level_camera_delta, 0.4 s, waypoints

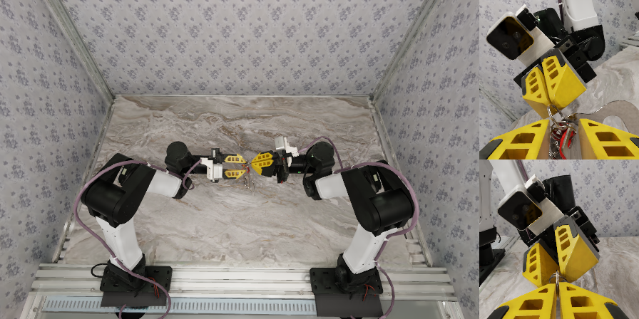R 40 671 401, -100 -5 -2, -2 2 100, 2. L 8 681 400, 100 -5 -7, -3 58 -81, 19. Camera 871, 0 85 53, 100 0 0

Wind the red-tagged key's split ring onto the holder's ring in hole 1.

R500500501500501500498 L500500501500500500497
